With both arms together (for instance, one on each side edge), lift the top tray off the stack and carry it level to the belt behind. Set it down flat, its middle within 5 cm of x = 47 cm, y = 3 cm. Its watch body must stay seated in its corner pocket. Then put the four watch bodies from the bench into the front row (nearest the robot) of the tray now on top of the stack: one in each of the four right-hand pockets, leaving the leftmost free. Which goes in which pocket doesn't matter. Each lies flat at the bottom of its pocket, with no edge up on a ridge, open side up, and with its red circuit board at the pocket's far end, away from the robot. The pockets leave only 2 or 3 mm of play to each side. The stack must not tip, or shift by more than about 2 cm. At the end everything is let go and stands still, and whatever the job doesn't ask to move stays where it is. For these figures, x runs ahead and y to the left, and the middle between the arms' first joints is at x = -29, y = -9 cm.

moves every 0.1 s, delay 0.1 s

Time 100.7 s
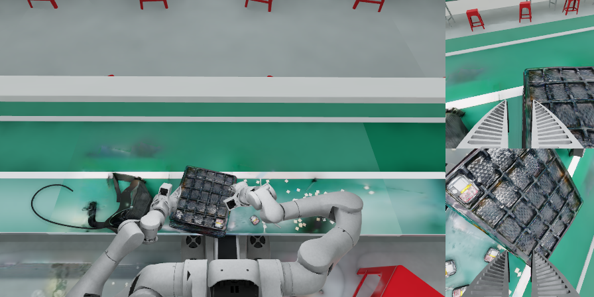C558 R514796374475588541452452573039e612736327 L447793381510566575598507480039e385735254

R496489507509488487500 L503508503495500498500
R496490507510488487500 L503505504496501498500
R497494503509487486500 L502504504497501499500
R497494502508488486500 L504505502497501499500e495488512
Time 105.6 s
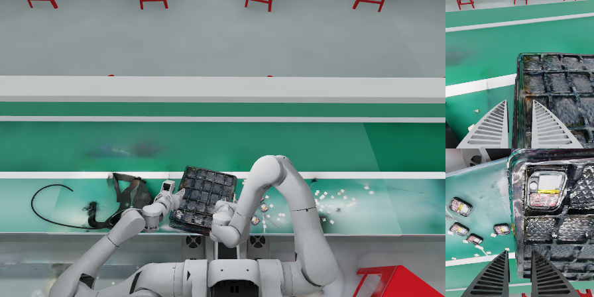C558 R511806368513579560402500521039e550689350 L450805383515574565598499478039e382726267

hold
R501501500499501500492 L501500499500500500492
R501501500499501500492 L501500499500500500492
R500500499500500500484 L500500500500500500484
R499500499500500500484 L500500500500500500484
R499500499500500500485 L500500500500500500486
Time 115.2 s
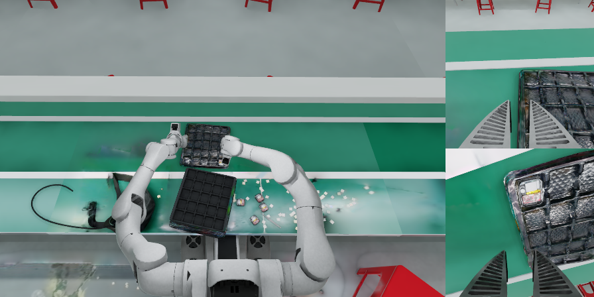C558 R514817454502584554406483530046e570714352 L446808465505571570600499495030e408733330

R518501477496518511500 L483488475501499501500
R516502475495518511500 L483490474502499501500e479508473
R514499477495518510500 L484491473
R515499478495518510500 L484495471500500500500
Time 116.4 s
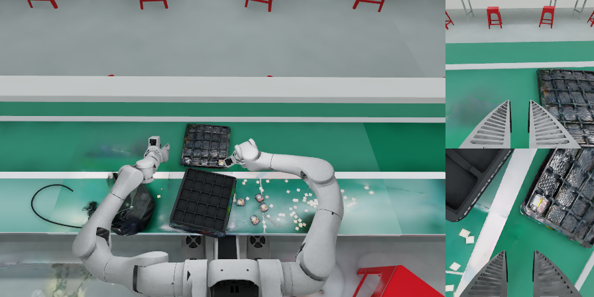C558 R528816429501593536461467586046e591716347 L426792438502564577600500498030e387728299

R515505474495519506500 L484503469
R514506474495519506500 L484505469500500500500
R514506474494520506500 L482504470501500500500e494496464
R515507472494520506500 L484509468e497508462
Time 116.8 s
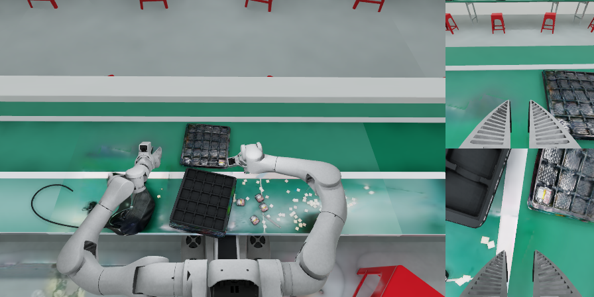C558 R533816420500595530488470595046e595720345 L418786430501560580600500499030e383723286

R515507473494519505500 L485517465498500500500
R516508471494519504500 L485513467499500500500
R515508472494520504500 L485511467499499499500
R516510470493520504500 L485511468499499499500
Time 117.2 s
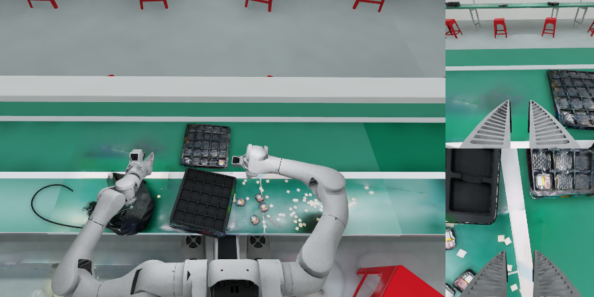C558 R538817410500597523515477596046e597724343 L411785420501558582600500499030e382726272

R518501476495522504500e508470503 L485508471500500499500
R519496478496524503500e510474501 L490508477
R519496476495526503500e511482498 L494509483
R519498475494527503500e513492495 L497505492
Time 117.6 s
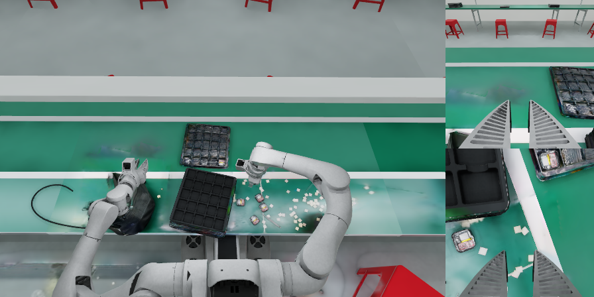C558 R542819401500599516537485592046e599719343 L406785411501557582600499500030e383729261

R519500474494527503500 L498503496
R519504474494526503500 L499502498
R517509475494523502500e518489491 L499502499
R512508487497514500500e511483496 L500502499
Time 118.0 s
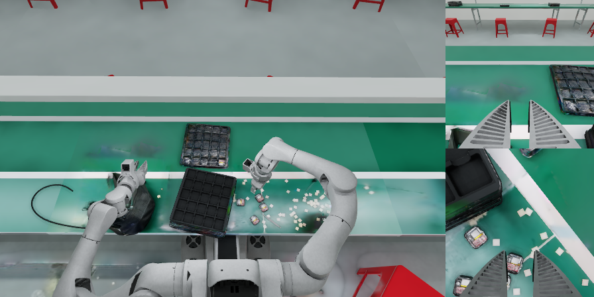C558 R549821389500600508565494576046e604718341 L405786410501557582600499500030e383730259

R504498501500511501500 L500502499
R503503496499510501500
R506506494498509500500
R505505494498508500500e504492498
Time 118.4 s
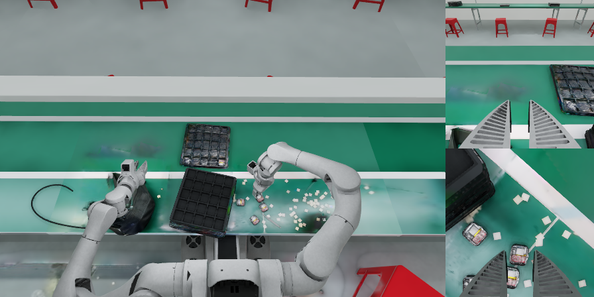C558 R551823386500600505576497565046e607714339 L405786409501558582600499500030e383730259

R504504496499507500500e503491499
R500501501500505501500
R500503499499504501500
R502505498498505500500
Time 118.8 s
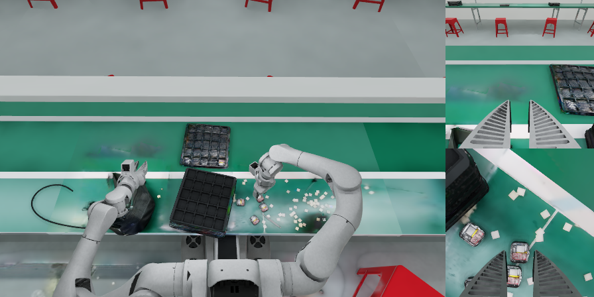C558 R552824385500600504581498559046e608713339 L405786409501558582600499500030e383730259

R502507497498505500500
R502508497499505500500
R502506496499503500500e499496501
R502503496e499495502
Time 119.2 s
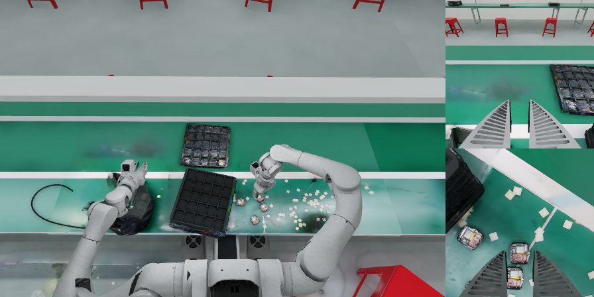C558 R553827384499600502584499554046e608713339 L405786409501558582600499500030e383730259

R498498501
R498499501
hold
hold
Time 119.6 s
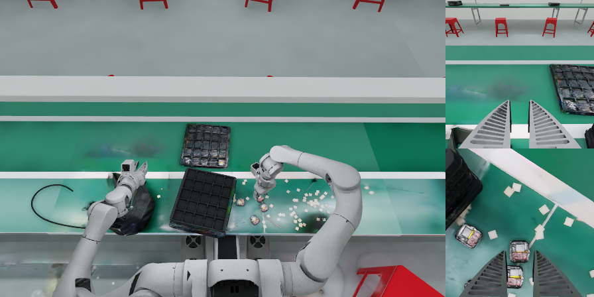C558 R553827384500600502584499554046e608712339 L405786409501558582600499500030e383730259

hold
hold
R500503500500502500500
R500507501
R502509500
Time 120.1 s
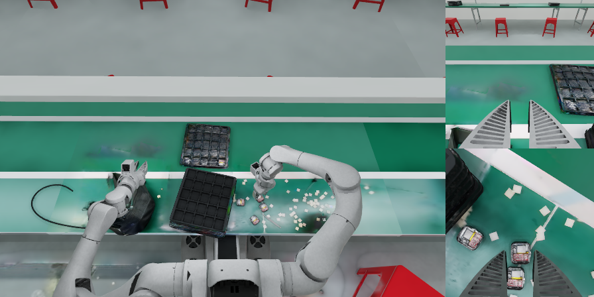C558 R552827384499600502585500553046e608712339 L405786409501558582600499500030e383730259

R502511498
R502510499
R502509499
R502508499
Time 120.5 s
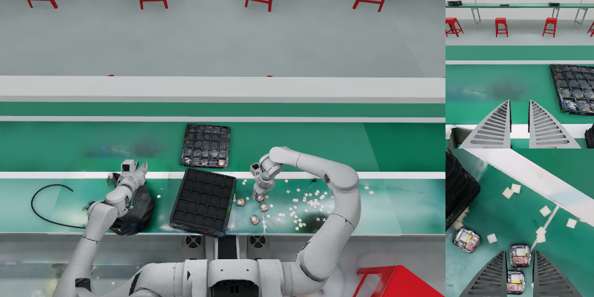C558 R553830384499600502585500552046e608714339 L405786409501558582600499500030e383730259

R502506498
R502505498
R502504499
R502503499499500499495
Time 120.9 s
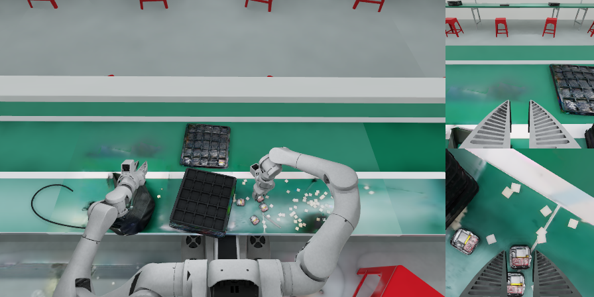C558 R553831384499600502585500552046e607714339 L405786409501558582600499500030e383730259

R502503499499500499495
R502503496499500499492
R502502496499500500492
R501501498500500500492
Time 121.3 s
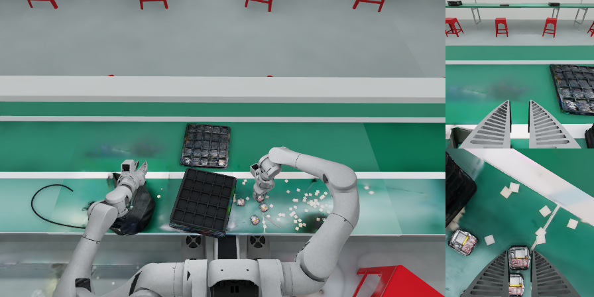C558 R553831385500600502586499552038e607714339 L405786409501558582600499500030e383730259

R500501499500499500492
R500501500500499500495
R500501500500500500495
R500497500500500500506
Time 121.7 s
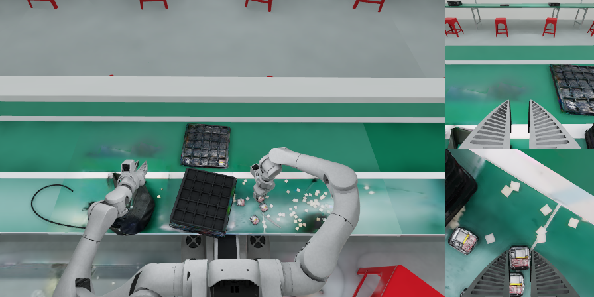C558 R553831384499600502585500552036e607714339 L405786409501558582600499500030e383730259

R500493500
R500486500
R501481502
R501487503
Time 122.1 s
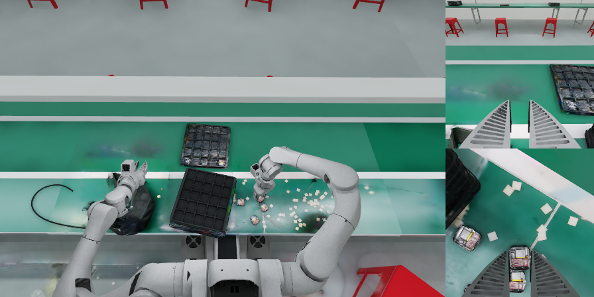C558 R553829383499600501585500552036e608713339 L405786409501558582600499500030e383730259

R501494503
R501497502e499494502
R501497502e499494502
R497496504
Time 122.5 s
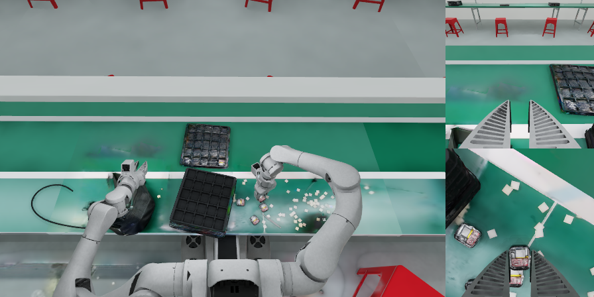C558 R554827383500600501585500552036e608711339 L405786409501558582600499500030e383730259

R498498502
hold
hold
hold
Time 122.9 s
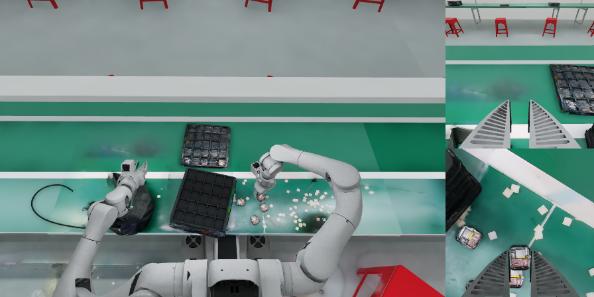C558 R553826384499600502585500552036e608711339 L405786409501558582600499500030e383730259

hold
hold
R499496498500496500500
R497491498500492500500
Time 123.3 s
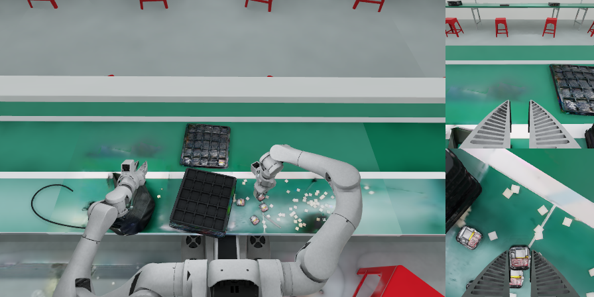C558 R553826384499600501585500553036e608710339 L405786409501558582600499500030e383730259

R494486496500485499500
R489483493500481499500
R486484491500480499500
R485486490501480499500e490484507
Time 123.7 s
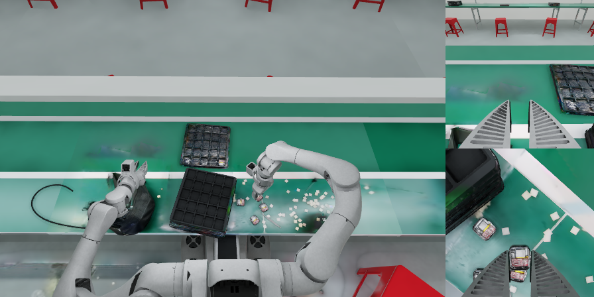C558 R547820381499600501570500571036e605707341 L405786409501558582600499500030e383730259

R485488489500480499500e490482507
R483485493501479499500
R483487492501479499500
R484489489500480499500
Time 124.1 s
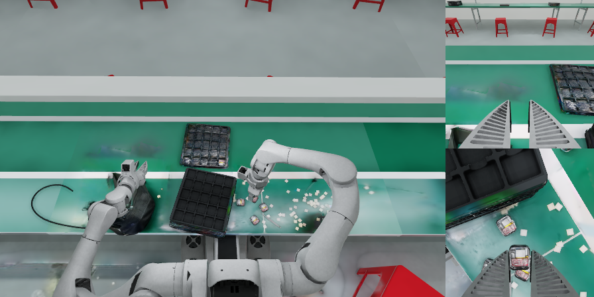C558 R541815378498600501550500586036e601703344 L405786409501558582600499500030e383730259

R484491488500480499500e489480505
R484491488500480499500e488474505
R480486494502480500500
R481487493502480500500
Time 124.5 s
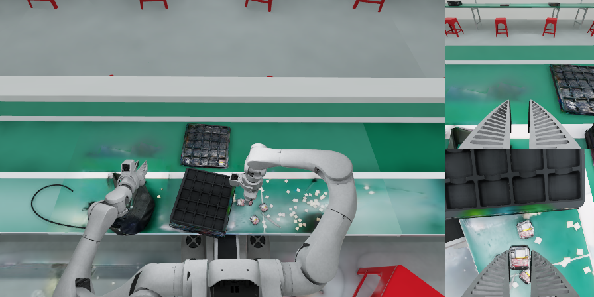C558 R533812372499600499525501597036e597697346 L405786409501558582600499500030e383730259

R481489491501479500500
R479489492501479500500e484472502
R480491491501480500500e483470501
R478488495502480501500
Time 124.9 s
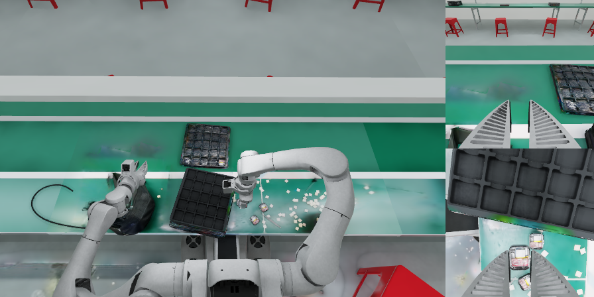C558 R525808367499600499497501600036e592690347 L405786409501558582600499500030e383730259

R479491492502480500500
R480493491501480500500
R480494490501479500500
R479495490501479500500
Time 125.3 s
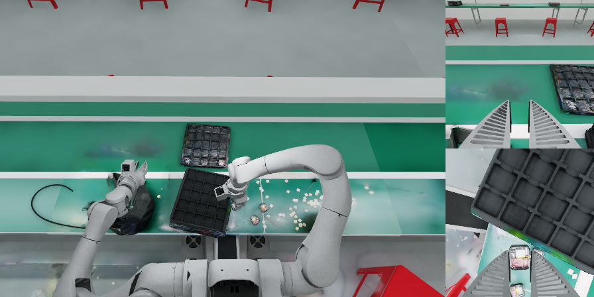C558 R517805363498600499469500595036e586682347 L405786409501558582600499500030e383730259

R479496489501480500500
R479497490501480500500
R479498490501480500500
R479499489500480500500
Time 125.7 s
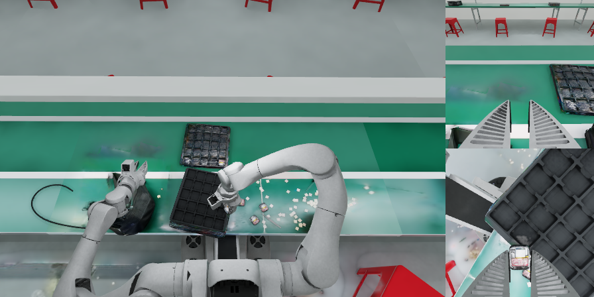C558 R508803357498600499444500583036e579679348 L405786409501558582600499500030e383730259

R479500489500480500500e486502503
R479500491501480500500e486504503
R478502488500480500500
R477503487500480500500
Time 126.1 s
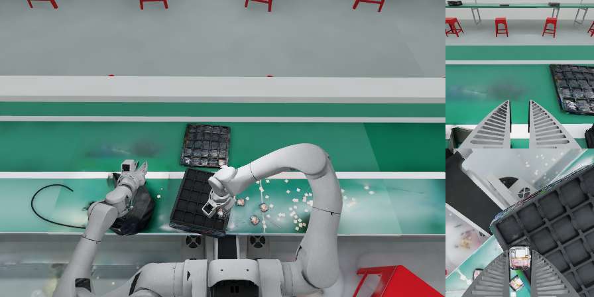C558 R500803352499600499423500564036e573678348 L405786409501558582600499500030e383730259

R476503488500480501500
R478503489500482501500
R485502493500488500500
R488503495500490500500
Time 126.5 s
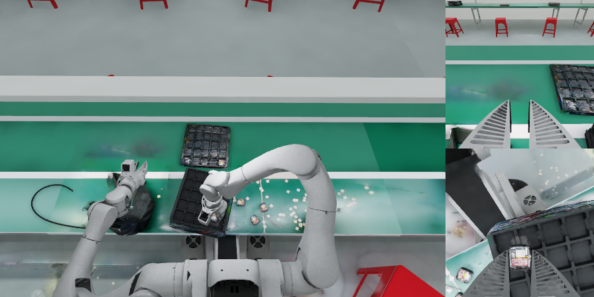C558 R492804347499600499409500542036e567678349 L405786409501558582600499500030e383730259

R487503496501490501500
R488503495500491501500
R490503496500492500500e495508502
R491502497500494500500
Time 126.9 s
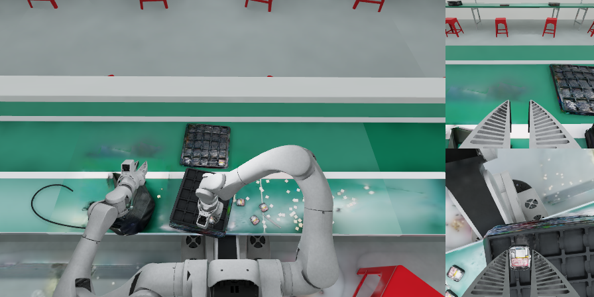C558 R488805345500600499404500529036e564679349 L405786409501558582600499500030e383730259

R493504497500496501500
R494504499501496501500
R494504499501496501500
R493505499500497501500
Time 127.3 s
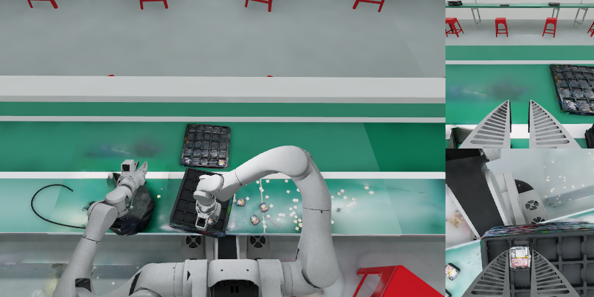C558 R487806343500600499403500524036e562680349 L405786409501558582600499500030e383730259

R494505499
R496503501
R497501502
R498501503
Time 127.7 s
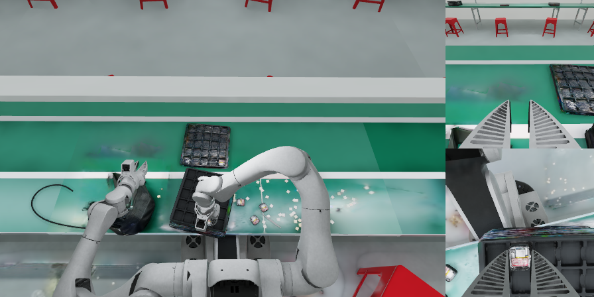C558 R486807343500600498403500523036e561681350 L405786409501558582600499500030e383730259

R498501503
R497501502
R498501501
hold
hold
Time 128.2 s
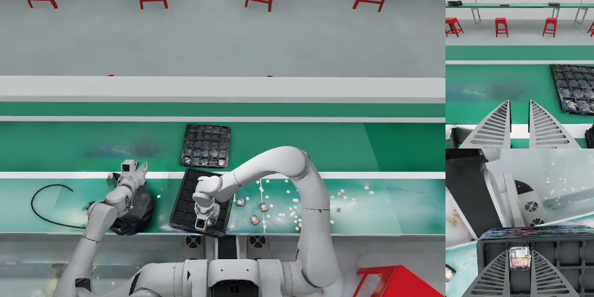C558 R485807343499600499403500523036e561681350 L405786409501558582600499500030e383730259

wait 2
R500502502
R500504503
R500504502
R500504500
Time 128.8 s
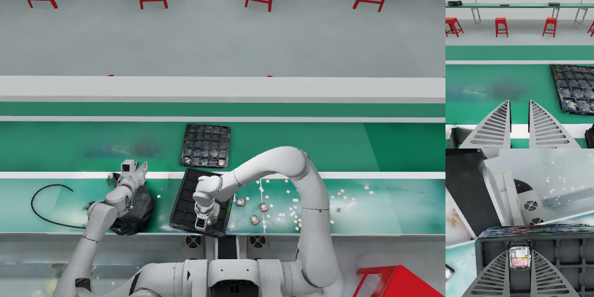C558 R485808344499600499403499523036e561682350 L405786409501558582600499500030e383730259

R500505499
R500503499
R500503499
R500503499
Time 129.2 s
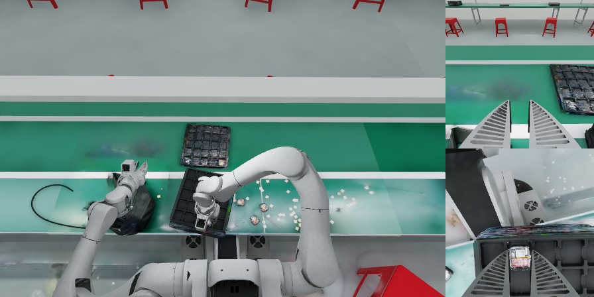C558 R485809344499600499403499523036e561683350 L405786409501558582600499500030e383730259

R500502499
hold
hold
hold
R500500501500499500514
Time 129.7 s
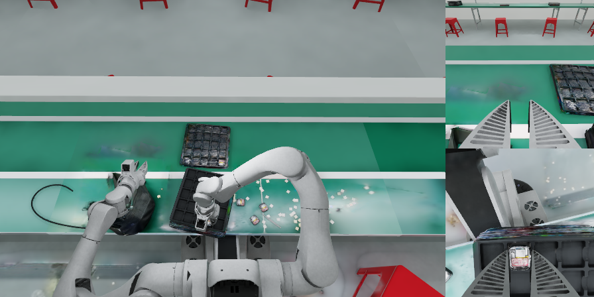C558 R485810344499600499403499523036e561683350 L405786409501558582600499500030e383730259

R500500501500499500506
hold
hold
hold
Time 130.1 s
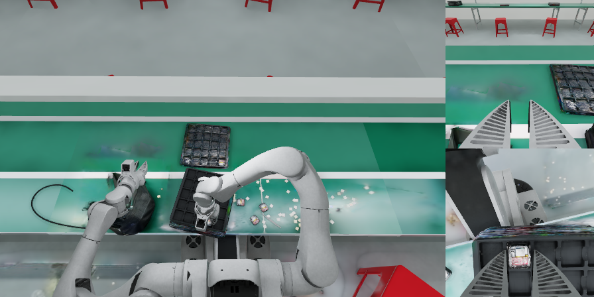C558 R485810344499600499403499522042e561683350 L405786409501558582600499500030e383730259

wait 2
R502496501
R503491502
R512486509500506500500
R519484515500512501500
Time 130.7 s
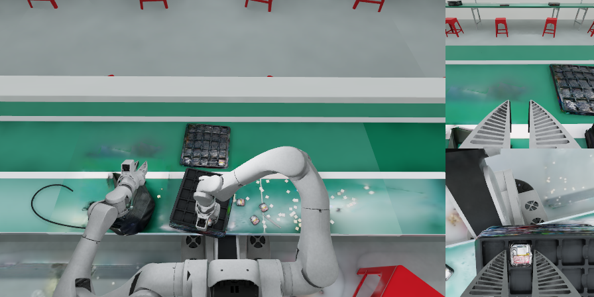C558 R487808345499600498403499524042e564682350 L405786409501558582600499500030e383730259

R526488520501518501510
R528492523501520501510
R528494523500520501506
R528495523500520502500e533506497
